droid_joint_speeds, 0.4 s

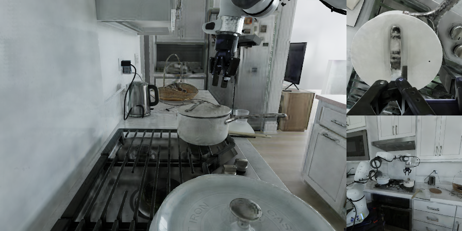R joints -9 20 10 -72 4 93 -67, 665 19 268, 2 14 -99, -92 40 4, 47. Camera 284 690 391, 63 -71 -31, -74 -67 1

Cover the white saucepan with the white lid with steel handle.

[-0.01, 0.00, 0.01, 0.00, 0.00, 0.00, 0.00, 0.45]
